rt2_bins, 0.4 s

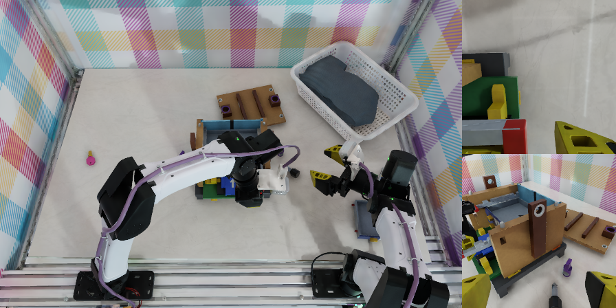R 259 -228 190, 59 78 -21, 80 -60 0, 68. L 211 -60 103, -3 -22 -97, -100 2 3, 27. Camera -159 -6 967, 50 1 -87, -1 -100 -1

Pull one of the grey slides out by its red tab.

0 128 128 128 128 128 128 66 106 127 128 129 129 128 180
